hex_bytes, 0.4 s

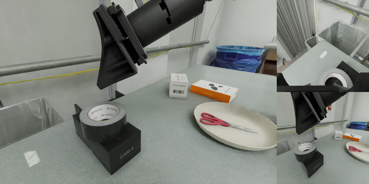R -61 87 250, -87 50 1, 1 -1 100, 48. Camera 317, 0 42 91, 100 0 0

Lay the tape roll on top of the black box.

8077FF7FE800800800593
